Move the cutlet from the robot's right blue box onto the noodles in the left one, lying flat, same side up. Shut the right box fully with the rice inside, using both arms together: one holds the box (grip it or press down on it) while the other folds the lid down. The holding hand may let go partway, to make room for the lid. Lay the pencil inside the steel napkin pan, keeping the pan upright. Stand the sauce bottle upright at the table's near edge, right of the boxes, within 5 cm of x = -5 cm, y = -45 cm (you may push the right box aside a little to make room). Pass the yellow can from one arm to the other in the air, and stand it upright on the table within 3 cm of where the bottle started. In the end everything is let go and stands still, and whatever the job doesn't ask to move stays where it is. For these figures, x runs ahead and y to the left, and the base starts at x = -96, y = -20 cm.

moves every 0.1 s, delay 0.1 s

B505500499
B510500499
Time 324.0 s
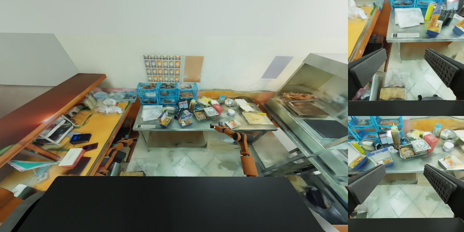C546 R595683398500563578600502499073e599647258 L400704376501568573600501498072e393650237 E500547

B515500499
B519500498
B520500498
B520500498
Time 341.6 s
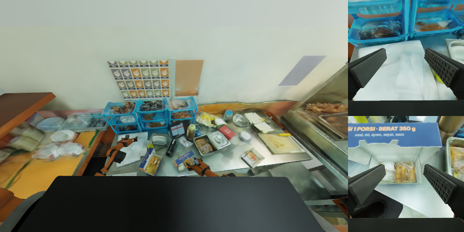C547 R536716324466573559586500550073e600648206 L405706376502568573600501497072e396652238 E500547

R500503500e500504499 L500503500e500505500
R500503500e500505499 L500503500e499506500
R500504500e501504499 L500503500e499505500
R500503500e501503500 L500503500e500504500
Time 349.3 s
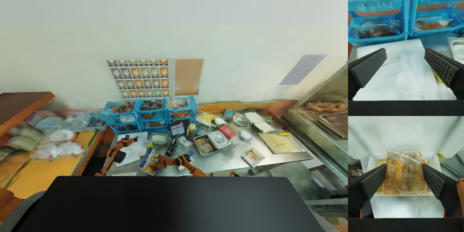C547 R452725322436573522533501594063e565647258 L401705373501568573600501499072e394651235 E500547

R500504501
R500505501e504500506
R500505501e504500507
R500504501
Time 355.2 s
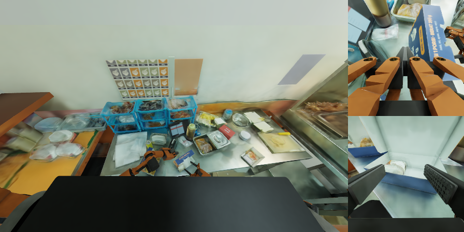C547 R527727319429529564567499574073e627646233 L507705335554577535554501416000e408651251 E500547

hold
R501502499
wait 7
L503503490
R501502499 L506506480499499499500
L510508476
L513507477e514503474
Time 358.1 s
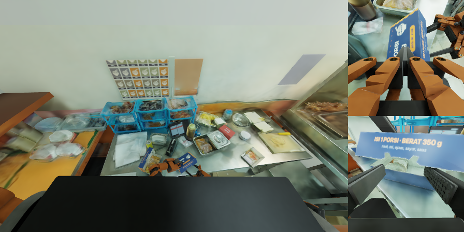C547 R530726314429530564567500575073e631644229 L515714318554577534554500416000e415652235 E500547

R528476497500509502500e511489461 L502505498501499500500
R526459522500515503500e505490460 L504510495
R522458532500514502500 L504511493500499501500
R518458540500513502500 L504512494
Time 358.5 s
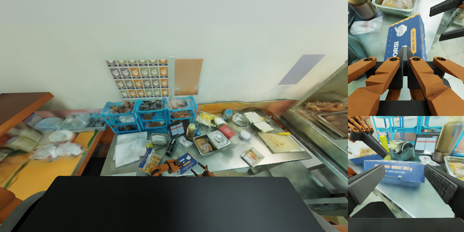C547 R541713316438528573577502564073e635640216 L516716317553577536555501416000e416652233 E500547

R514461546500513501500 L504512495
R511464548501513501500 L504512495
R507470552502513501500 L503512495
R505476557502513501500 L501512496
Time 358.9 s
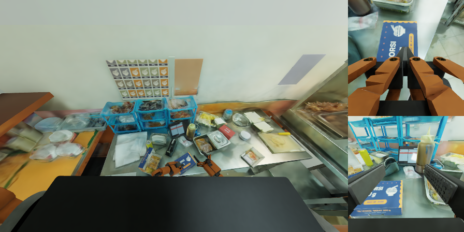C547 R547697336453526584588502548073e629641213 L518721315553577536555501417000e418652232 E500547

R502482560502514501500 L500509497
R500485561503515501500 L499507498
R498490555502514501500 L499507498
R497493550502513500500 L499507498
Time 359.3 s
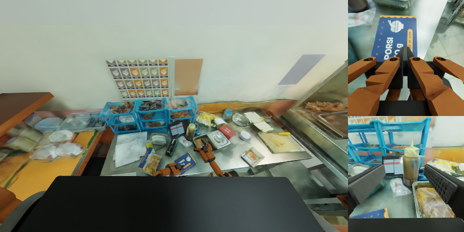C547 R548690361471523593596502529073e607649217 L518724314553577536555501417000e418652231 E500547

R496497540502509500500 L499507498e495501503
R495500531501505501500 L498507498e494501503
R497502523 L498504499
R497502517
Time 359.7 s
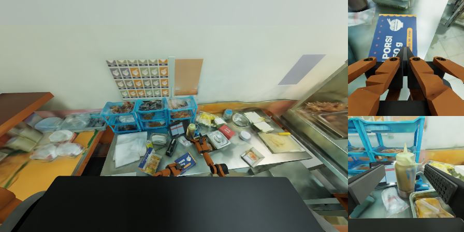C547 R546689376482522596598501518073e589651226 L519725314554576537556500417000e417652231 E500547

R498502508 L499502499
R499500503 L499502499
hold
hold
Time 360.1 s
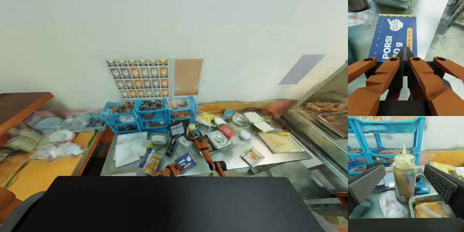C547 R546689380482521596598501518073e588652230 L519725314554576537556500417000e417652231 E500547

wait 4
R499500507 L497488498500500500540
R497499515 L494475496500500500540
R496500518 L483468503497494502540
R496500519501499500500 L474462509493488504540
R497502516 L463465519491483505532
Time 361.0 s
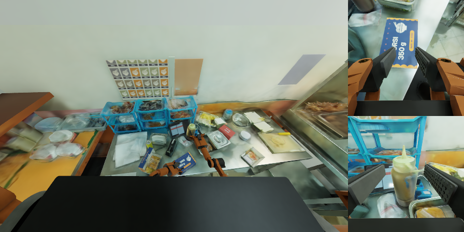C547 R545690386482521596598501518073e587652235 L512715314549579537560499420045e416652229 E500547

R497502515 L456472527490481505521
R498502514 L452475532490481505507
R498502513 L452476533491482505500e502500539
R498502511 L451478533491482505500e494500548
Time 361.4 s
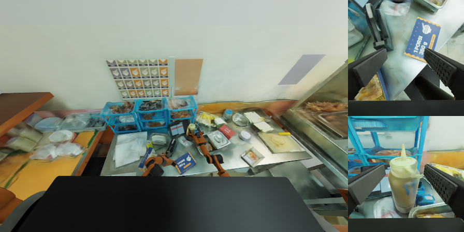C547 R544691392482521596598500518073e587652242 L493704325533588535581494441071e424651234 E500547

R497502510 L450479535491483506500
R498502509 L450481536491483505500
R498501508 L450483535491482505500e492491552
R499501507 L450489533491482504500e483490554
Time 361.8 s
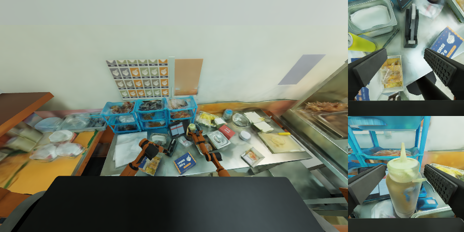C547 R543692396482521596598500518073e586651247 L472695339517594529594494466071e424649253 E500547

R499501507 L446492536491482505500
R499501506 L452497530491483504500
R499501506 L457500528491484503500e485485541
R499501503 L466505522492486502500e481486535
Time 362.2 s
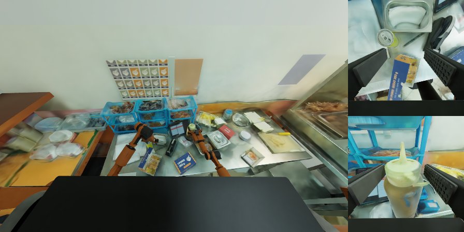C547 R543692398482521596598501518073e586651249 L451693352505598518600497493071e420644271 E500547

L473505518494489502500
L482506512496491502500
L486505509497493501500
L493503505498497501500e490495510
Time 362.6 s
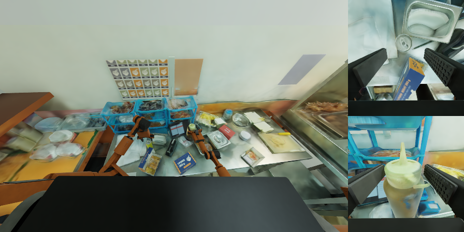C547 R543692399482521596598501518073e585651250 L440696358499600510600500509071e415639282 E500547

L498501502e490498506
hold
hold
hold
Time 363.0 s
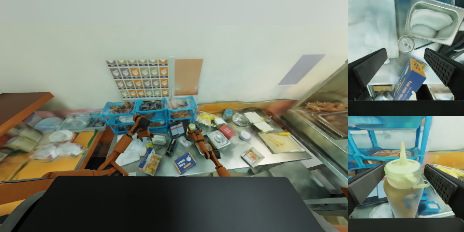C547 R543692399482521596598501518073e585651250 L439696358498600508599501511071e413638284 E500547

hold
R500500500500500500460 L500510503
R500501500500500500460 L500520506
R500501500500500500460 L500522505
R500500500500500500460 L500521504500499499500e490500502
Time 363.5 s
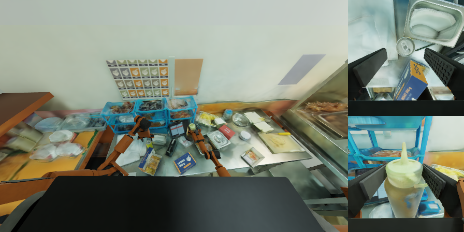C547 R543692399482521596598501518063e585651250 L439701360498600508599501511071e413638284 E500547

R500500500500500500460 L500519503e488500502
R500501500500500500460 L499517501
L499515501
L500513501
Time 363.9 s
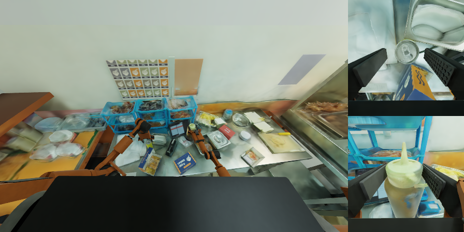C547 R543692399482521596598501518063e585651250 L438709361499600508599500512071e409638284 E500547

L500511501
L500510501e493499502
L500509501e492499503
L499508501
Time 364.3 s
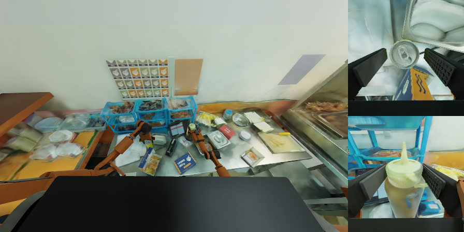C547 R543692399482521596598501518063e585651250 L439714361499600508599500512071e409638284 E500547

L499505501
L500502500
hold
hold
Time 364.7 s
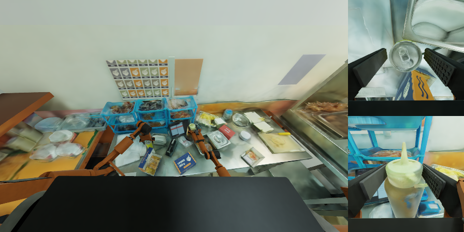C547 R543692399482521596598501518063e585651250 L439715362499600508599500512071e408638285 E500547

R500488500 L500500500500500500460
R500475500 L500500500500500500460
R501466494502500500490 L500500500500500500460
R502461488503500501490 L500500500500500500460
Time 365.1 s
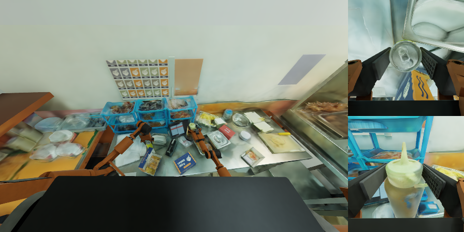C547 R542686398481521596598501519063e586651246 L439715362499600508599500512052e408638285 E500547

R506470466 L500501500500500500460
R510481446501500501490 L500501500500500500460e494499502
R514493438 Le493499503
R514496438
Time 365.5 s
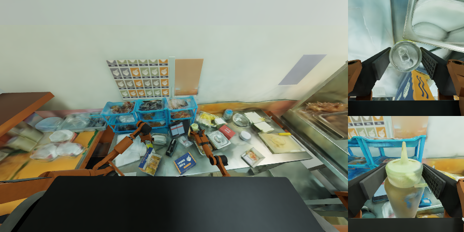C547 R545675382481518596598502519063e588651229 L439715362499600508599500512052e407638285 E500547

R514500437499501499490
R514502438
R514500438
R515501438499500499490
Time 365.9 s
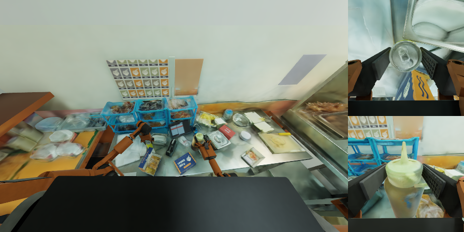C547 R551674356482519596598501518063e593646203 L439715362499600508599500511052e406638285 E500547

R514503437
R514506437
R513511441498500500490
R512516445 Le494499502
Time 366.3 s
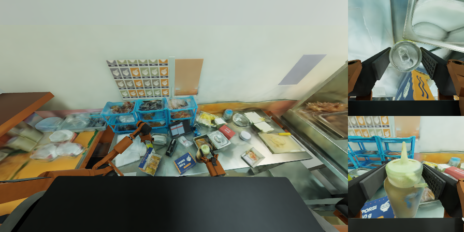C547 R557675330482521596598500518063e599635182 L439715362499600508599500511052e406638285 E500547

R507522468 Le494499503
R502527491
R499525501
R497523502
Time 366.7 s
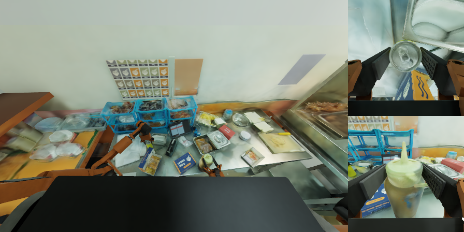C547 R561685319483522596598500518063e602630176 L439715362499600508599500512052e405637286 E500547

R494513502
R491503503
R490500504
R490500504
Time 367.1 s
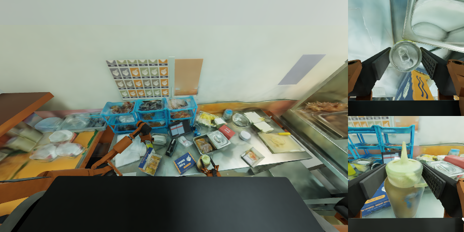C547 R558690320483522596598500518063e600633178 L439715362499600508599500511052e405637286 E500547

R494500502
R498499500
hold
hold
